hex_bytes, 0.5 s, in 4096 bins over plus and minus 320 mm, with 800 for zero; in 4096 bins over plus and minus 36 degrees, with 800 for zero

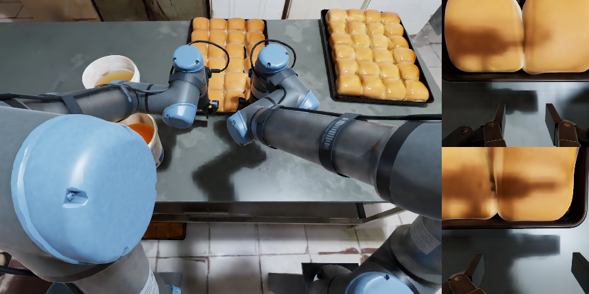R 119 692 496, 0 99 17, 100 0 -5, 88. L -85 695 503, 0 99 17, 100 0 -5, 43. Camera 753, -1 88 47, 100 2 0

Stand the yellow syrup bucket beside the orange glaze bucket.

8048028008008008000088956C27157F87AA7297FB
